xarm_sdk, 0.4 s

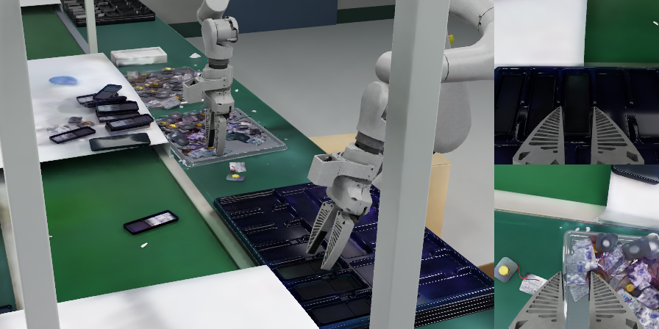R 513 -141 39, 3 -5 -100, 12 -99 6, 50. L 520 541 63, 38 0 -93, 1 -100 0, 56. Camera 1126 1698 837, -33 -85 -40, -93 36 0
right.set_servo_cartesian([513.3, -141.3, 39.1, 176.8, -1.6, 6.7])
right.set_gripper_position(355)
left.set_servo_cartesian([519.6, 540.7, 63.0, 179.9, -22.1, 0.4])
left.set_gripper_position(397)

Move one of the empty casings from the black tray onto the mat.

right.set_servo_cartesian([514.3, -141.8, 32.4, 176.6, -1.9, 6.7])
right.set_gripper_position(350)
left.set_servo_cartesian([518.5, 542.2, 51.2, 180.2, -22.0, 0.3])
left.set_gripper_position(401)
